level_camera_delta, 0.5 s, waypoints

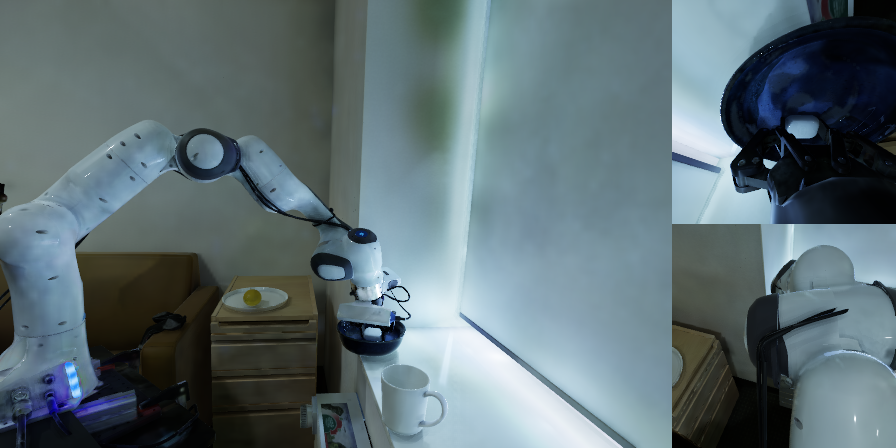R 115 452 986, 15 92 37, -94 0 35, 60. Camera 477, 0 13 99, 100 -2 0

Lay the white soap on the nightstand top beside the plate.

R482427484499500500461
